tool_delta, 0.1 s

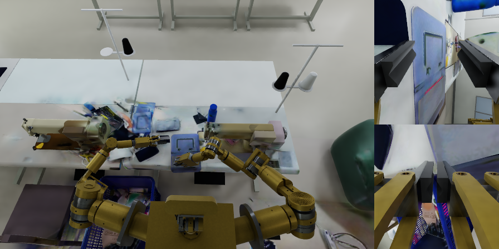R -96 1313 476, -51 84 17, 79 54 -28, 4. L -169 1325 655, 90 35 27, 36 -93 1, 55. Camera 1381, -2 86 51, 100 2 0

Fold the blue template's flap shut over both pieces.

R483536515504504507496 L500500500500500500501
